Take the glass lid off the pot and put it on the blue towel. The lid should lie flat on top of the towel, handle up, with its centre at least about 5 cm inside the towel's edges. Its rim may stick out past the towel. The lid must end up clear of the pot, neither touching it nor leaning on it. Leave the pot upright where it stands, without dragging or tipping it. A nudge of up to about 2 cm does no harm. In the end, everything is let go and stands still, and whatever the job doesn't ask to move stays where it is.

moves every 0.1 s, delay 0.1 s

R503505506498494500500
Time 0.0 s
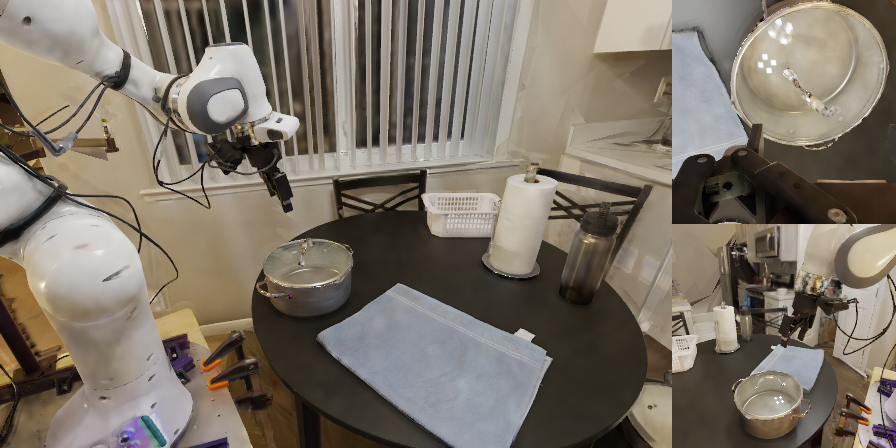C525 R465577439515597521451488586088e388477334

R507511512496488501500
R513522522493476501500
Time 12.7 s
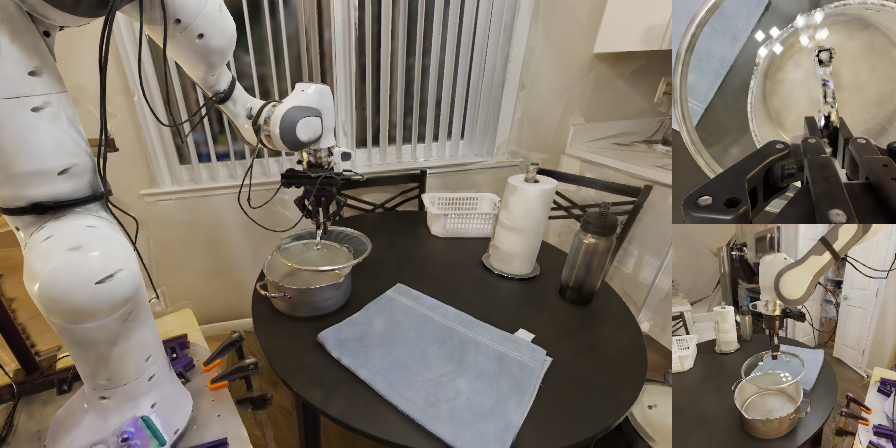C525 R489598444500600500402500521015e423474363

R571501455
R571503456
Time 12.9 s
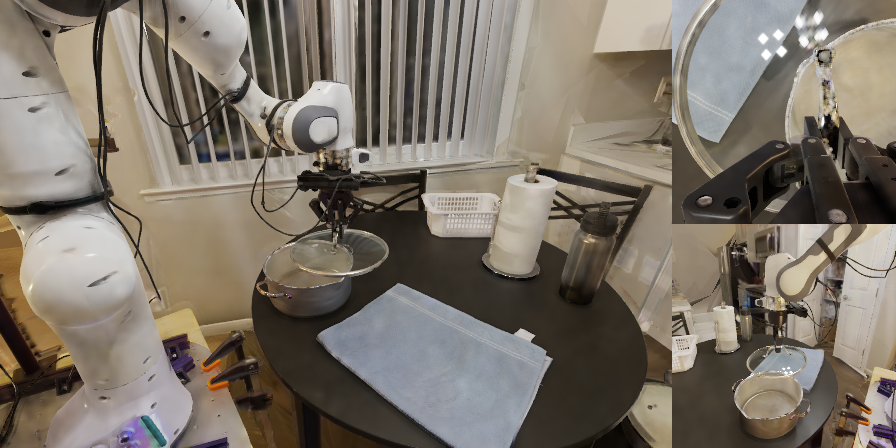C525 R503597435501600501402501522015e426474362

R569504458
R569507458
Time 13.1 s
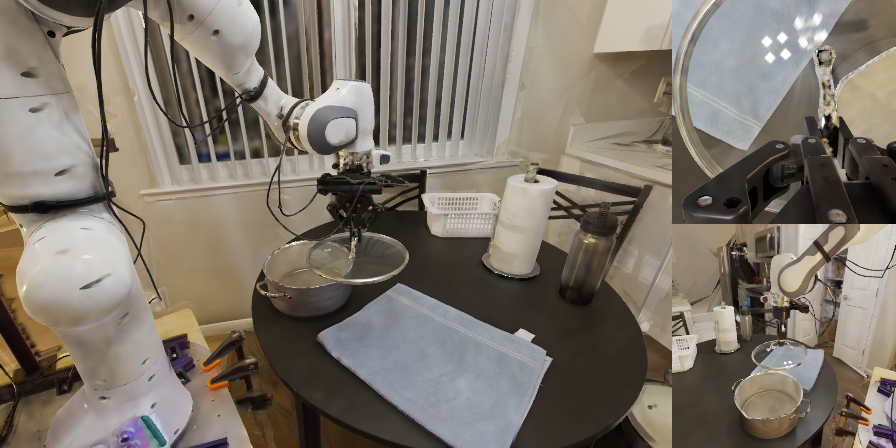C525 R511597429502600502402501522015e428475362

R569510458498498502490
R567520459498498503490
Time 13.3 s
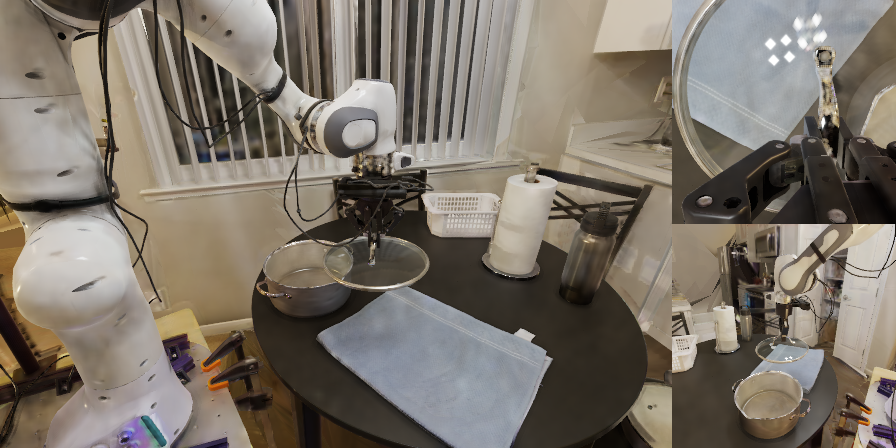C525 R521597422502600502402502522015e432475362

R566529460498498503490
R560545465498499503490
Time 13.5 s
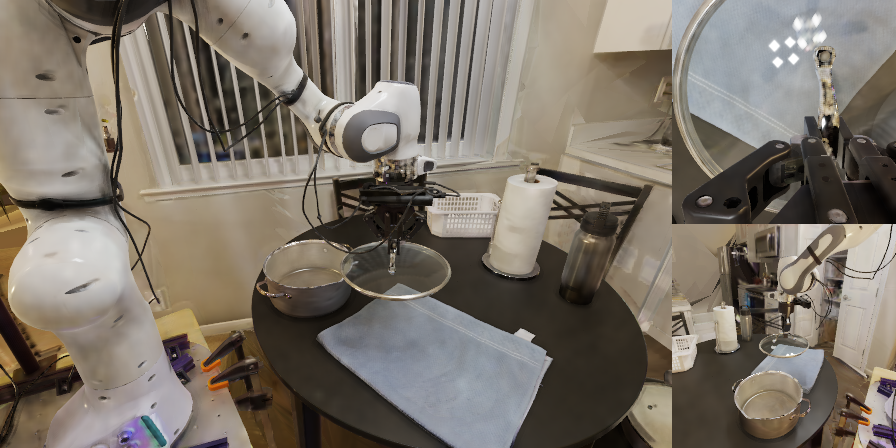C525 R534599414502600502402502521015e439478363

R555558469498499503490
R545572478
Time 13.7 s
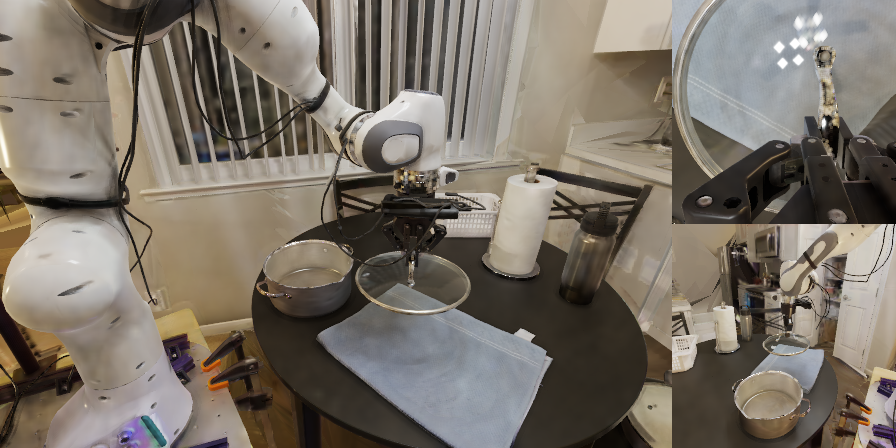C525 R540603409501600501402501521015e444480364

R536582485
R525580493
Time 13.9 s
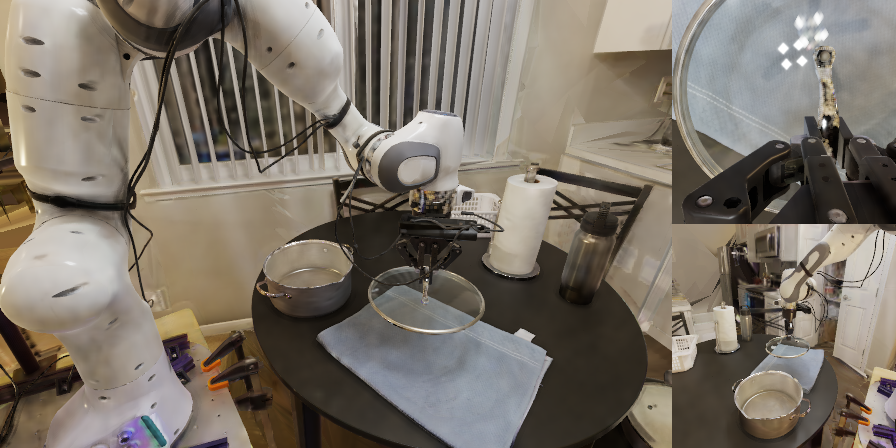C525 R546613405501600501402500522015e452484366

R516575498
R510559501
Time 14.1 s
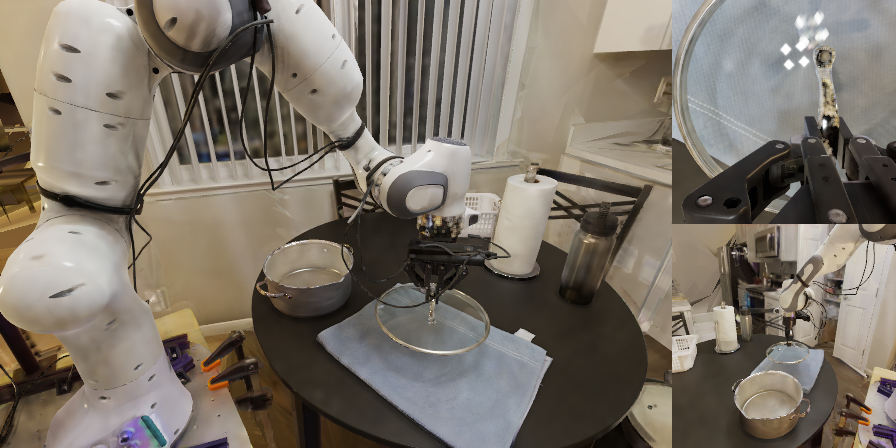C525 R549624403500600501402500521015e459489368

R507545502
R505530502
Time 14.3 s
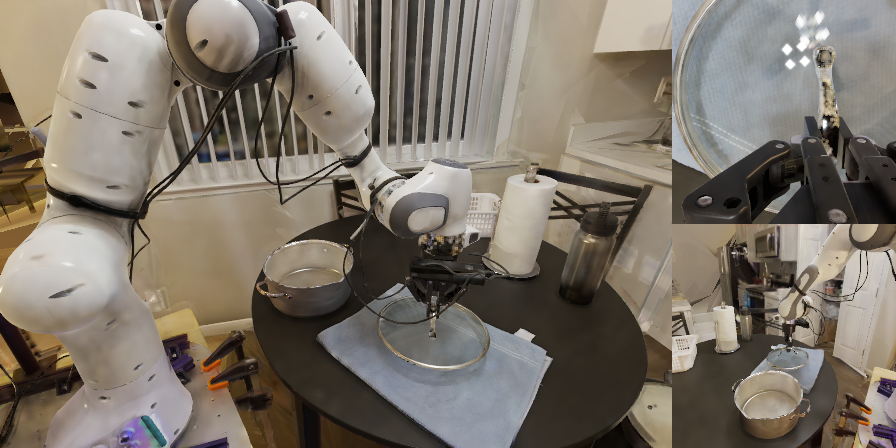C525 R550633403500600501402500521015e464494370

R503521502
R502513501
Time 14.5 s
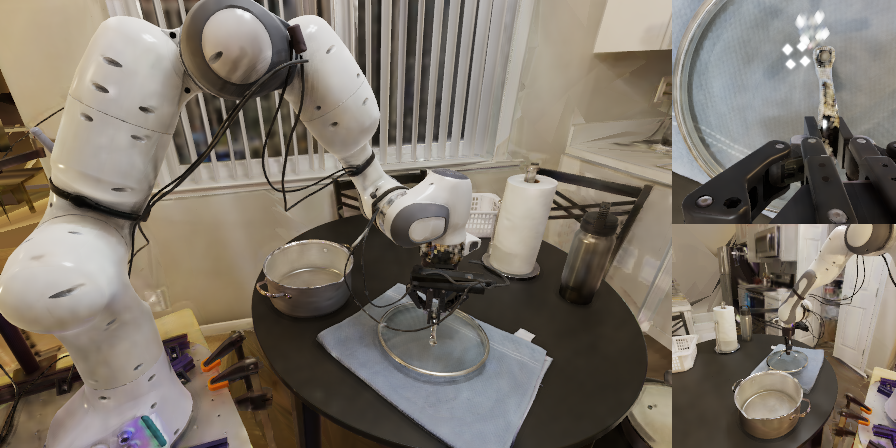C525 R551637403500600500402500521015e466496371

R500509501
R499508501
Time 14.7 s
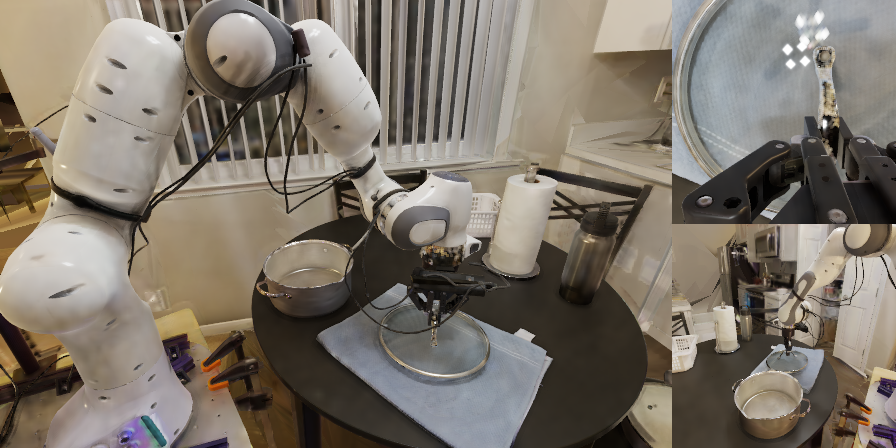C525 R551638403500600500402500521015e467497371

R499508500
R498508500
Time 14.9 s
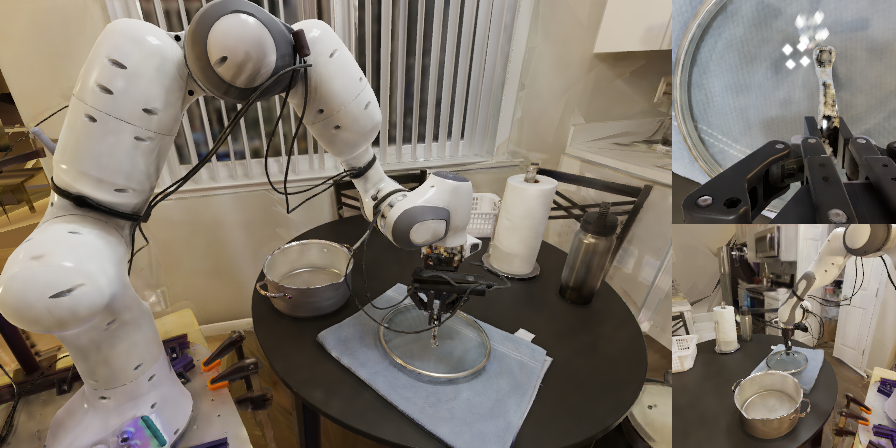C525 R552638404500600501402500521015e467497371

R498508500
R498508500
R499506500
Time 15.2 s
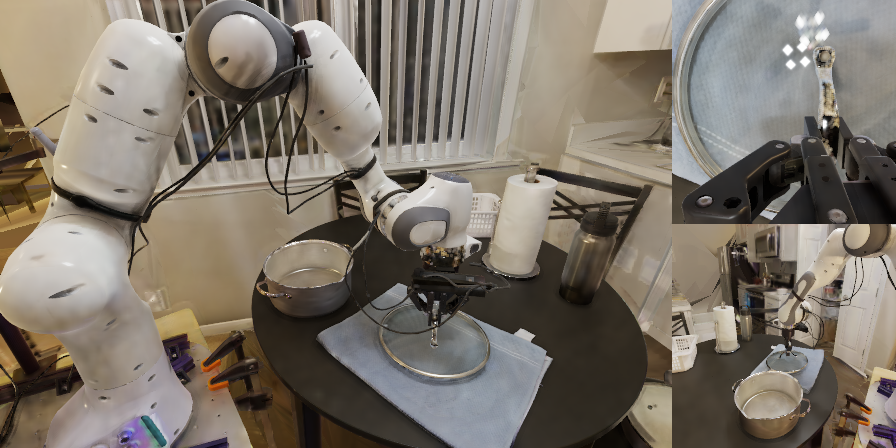C525 R551638403500600501402500521015e467497371

R499505500
R499505500
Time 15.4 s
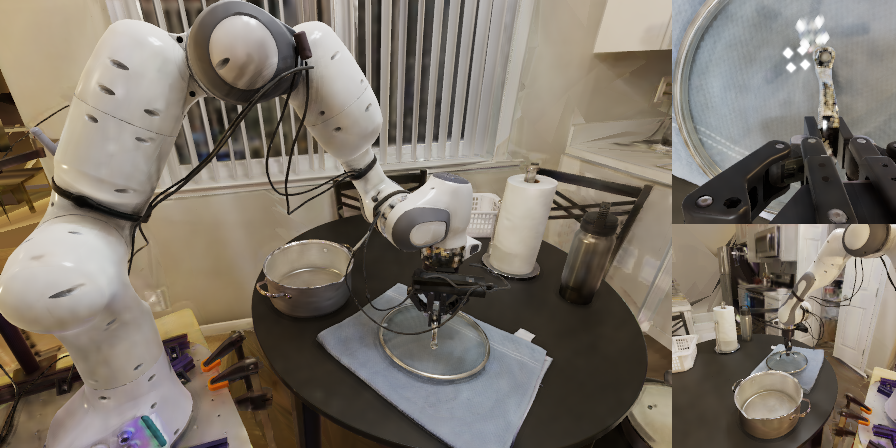C525 R551639404500600500402500521015e467497371

R499504500
R499503500
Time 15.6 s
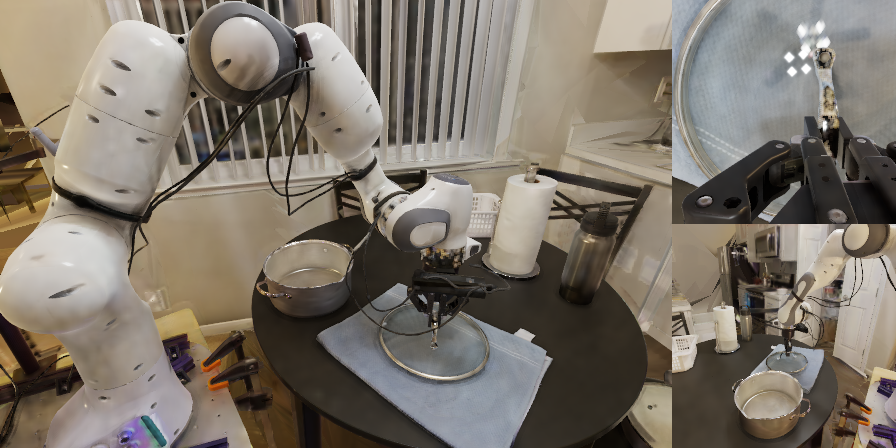C525 R551639403500600500402500521015e468498372

hold
hold
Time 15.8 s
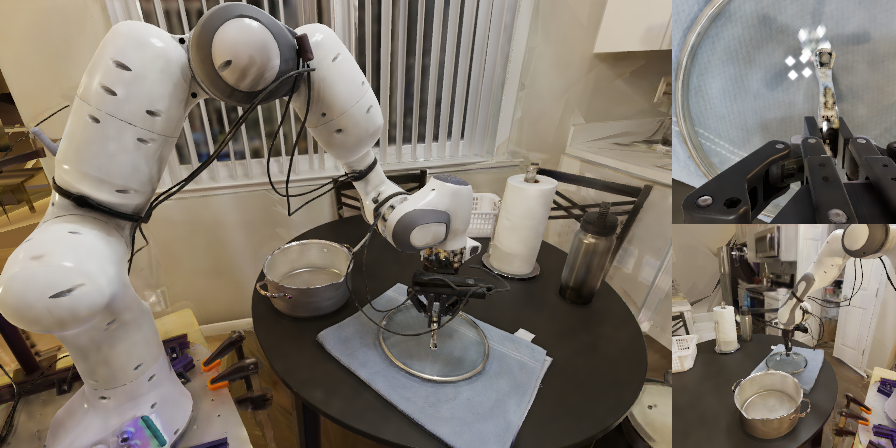C525 R551639403500600500402499521015e468498372

hold
R499500500500500500540
R499498500500500500540
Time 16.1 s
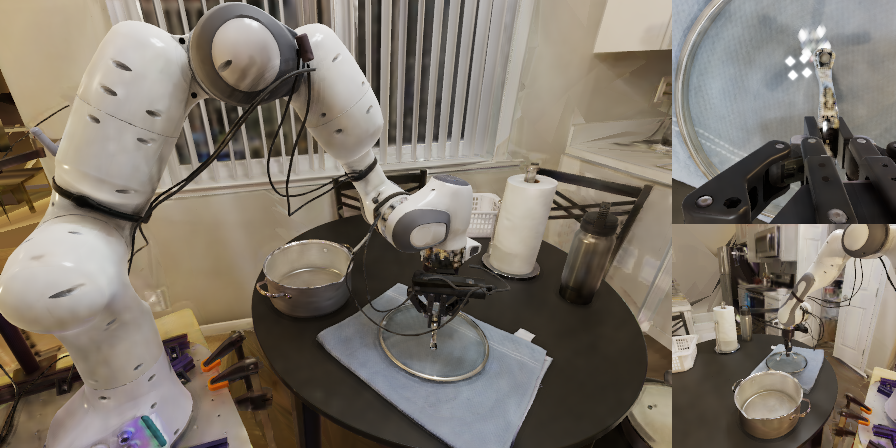C525 R551639403500600500402499521015e468498372

R499497500500500500540
R498497500500500500540
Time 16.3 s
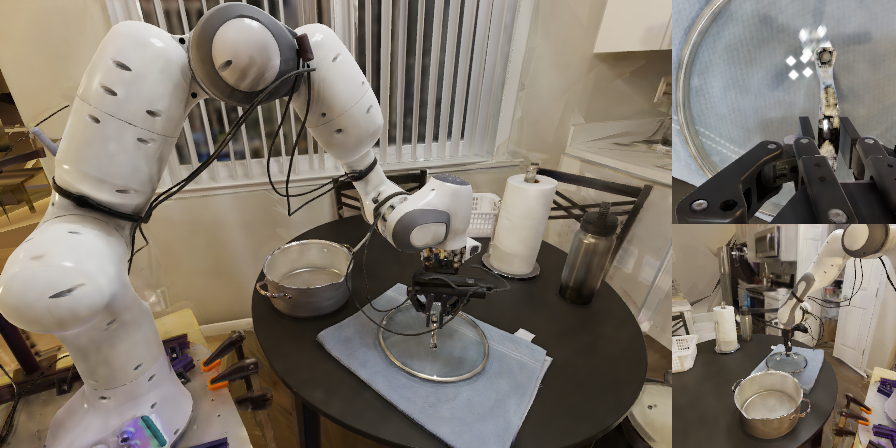C525 R552639404500600500402500520028e468498372

R498487499500500500540
R497476498500500501540
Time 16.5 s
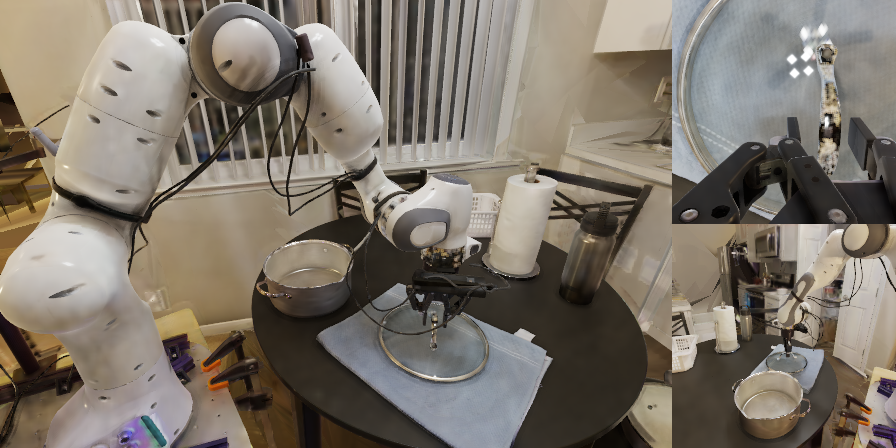C525 R552639404500600501402500520045e468498372

R496456497500500501539
R493440496499500502530
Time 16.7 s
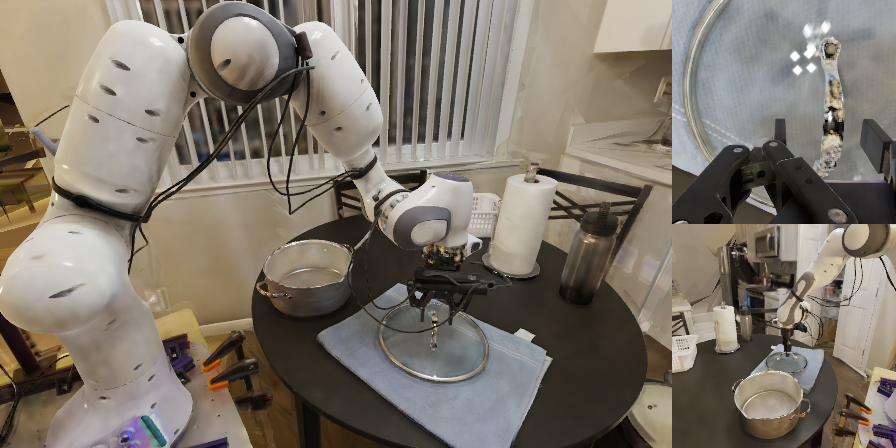C525 R553637405501600501402501520062e467497371

R491434494499501502522
R489434493499501502513
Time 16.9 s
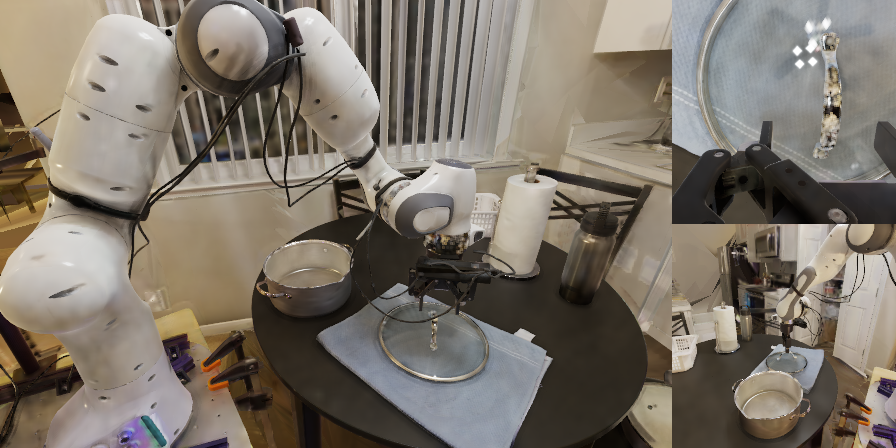C525 R554627406502600502402501520083e463493370

R488455491498501502505
R487475490498501503500
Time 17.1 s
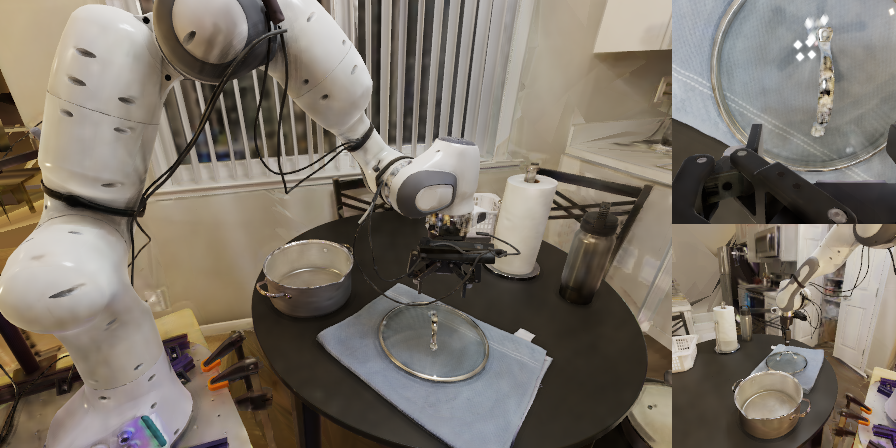C525 R554620406502600502402502520088e460490369

R487491489498501503500
R487500489498501503500
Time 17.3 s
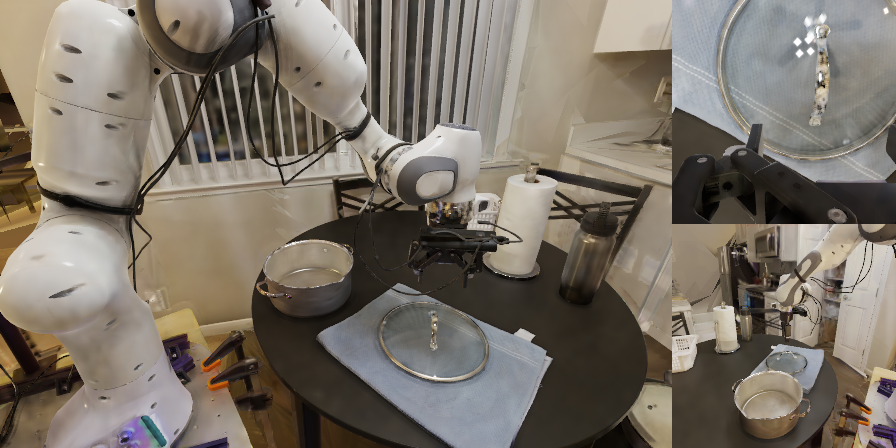C525 R554615406502600502402502520088e458488368

R488501489498501503500
R489500489498501503500
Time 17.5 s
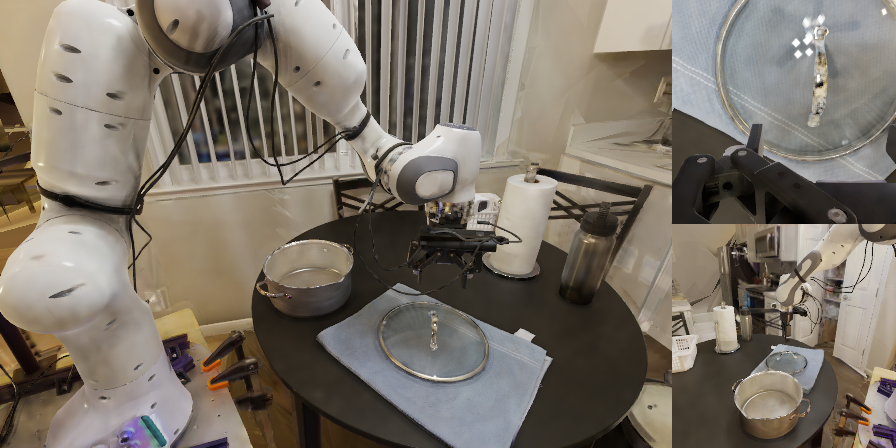C525 R554616406502600502402501520088e458488368

R491498491
R494496493
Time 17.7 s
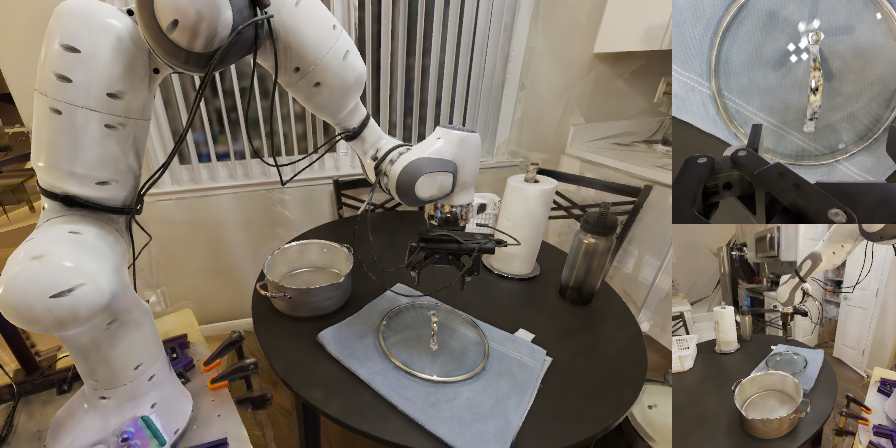C525 R552616405500600502402500520088e458488368

R496496495
R498496497
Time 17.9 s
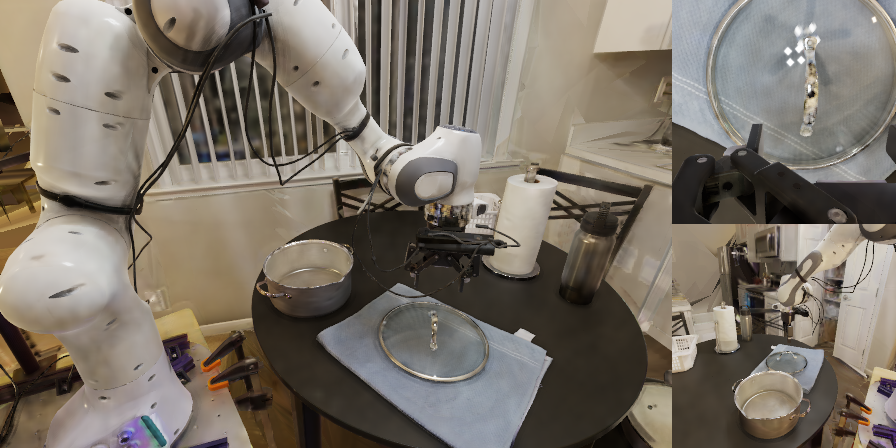C525 R551616404499600501402499520088e457488367

R499498498
hold
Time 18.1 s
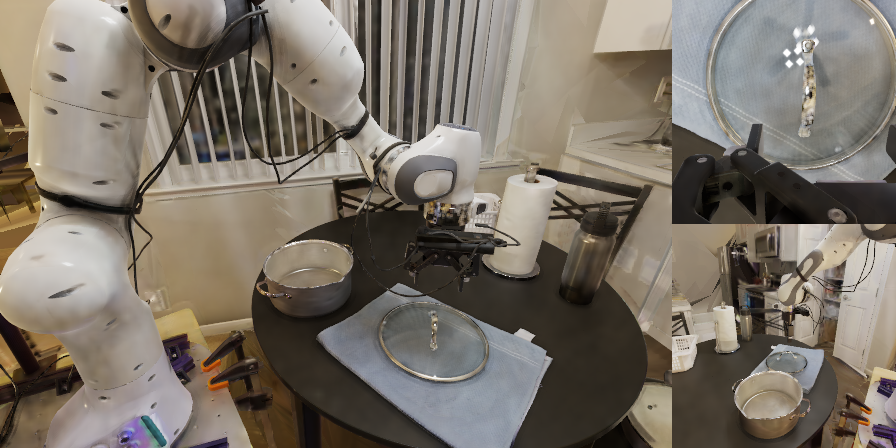C525 R551615403499600501402499520088e457487367

hold
R501501501
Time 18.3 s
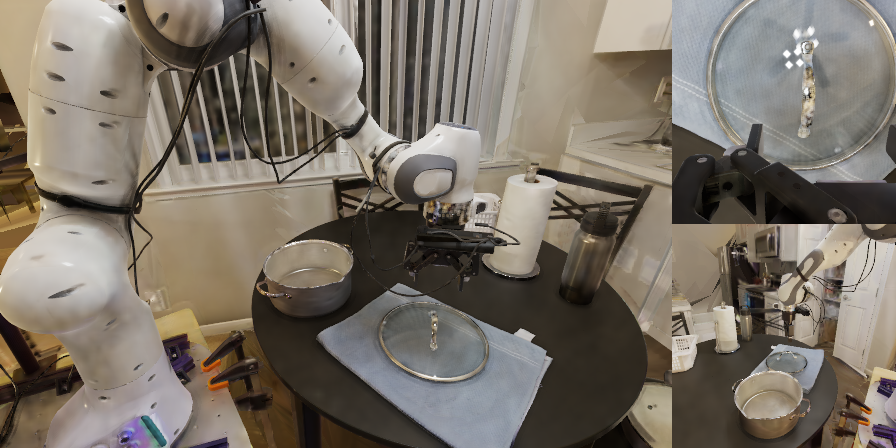C525 R551615403499600501402499520088e456487367

R501501501
R501501502
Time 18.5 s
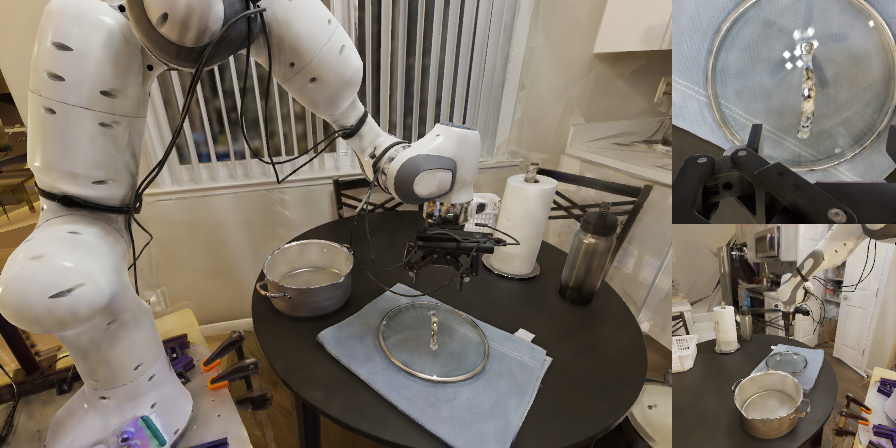C525 R551615403499600501402499520088e456487367

R501501502
R501501502
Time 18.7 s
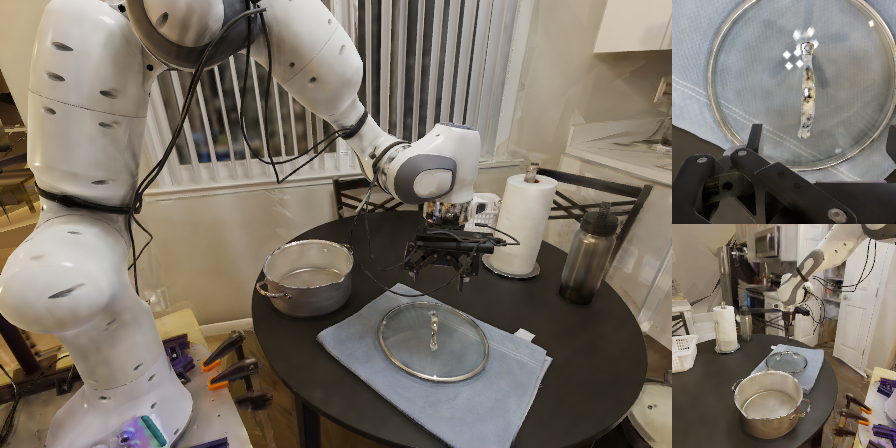C525 R551615403499600500402499521088e456487367

R501501502
R501501502
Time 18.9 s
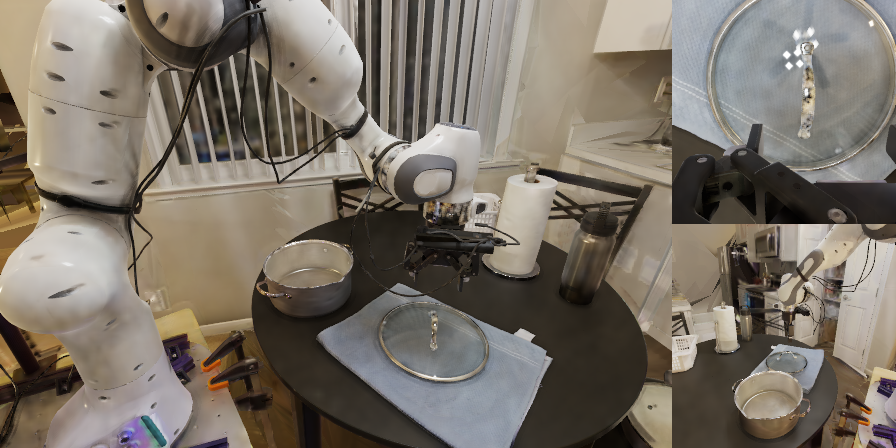C525 R551615403499600500402499521088e456487367

R501501502
R501501501
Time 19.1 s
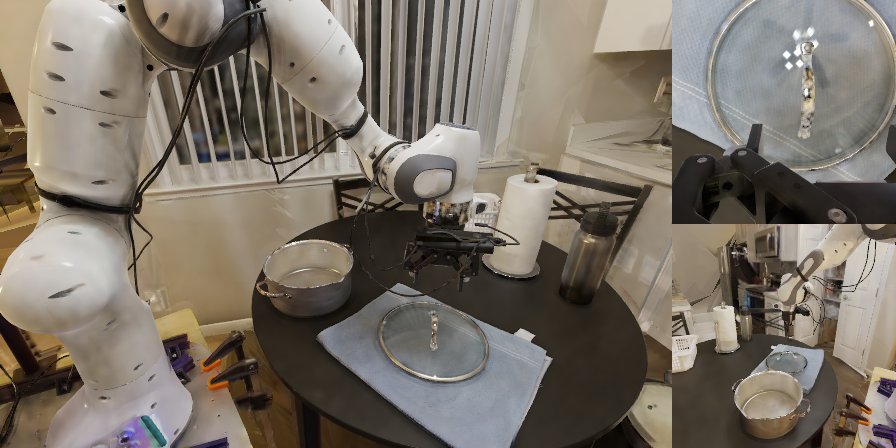C525 R551615403499600501402499521088e456487367

R502501501
R502501501
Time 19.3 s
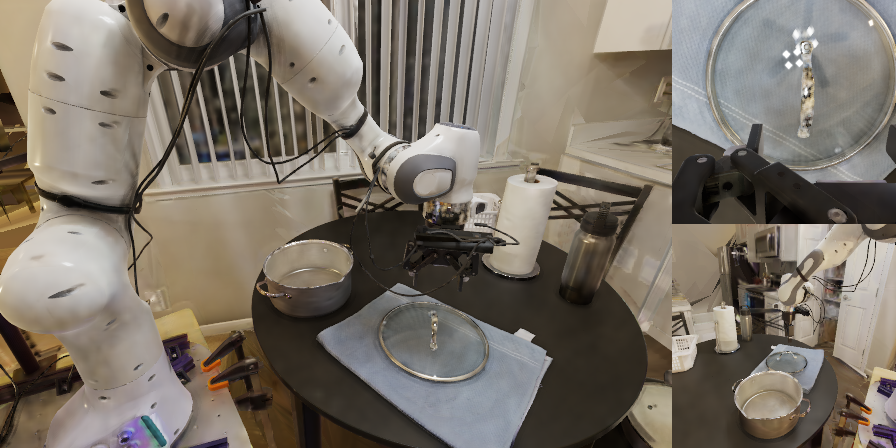C525 R551615403499600501402499521088e456487367

R502501500
R502501500
